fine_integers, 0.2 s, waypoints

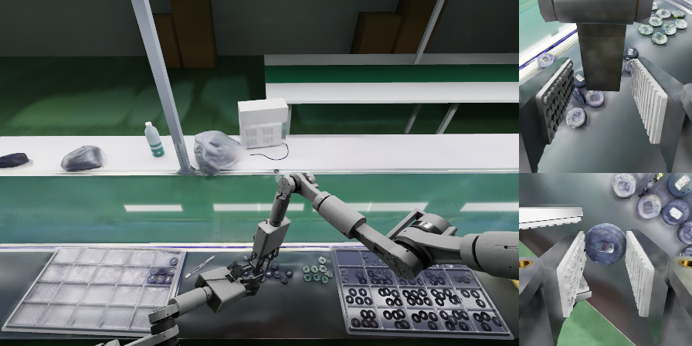R 432 5 120, -21 20 -96, 63 -72 -29, 27. L 414 24 128, 56 -56 -61, -71 -71 0, 39. Base. Camera 59 1 875, 74 1 -68, 1 -100 0
43151,469,12006,-26813,-10189,1747,2684,41366,2406,12753,23560,-9776,11530,3873,0,0,0

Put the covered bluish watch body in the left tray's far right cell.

43149,489,12022,-26811,-10190,1743,2346,41641,2357,12614,23576,-9850,11549,3853,-1,0,1
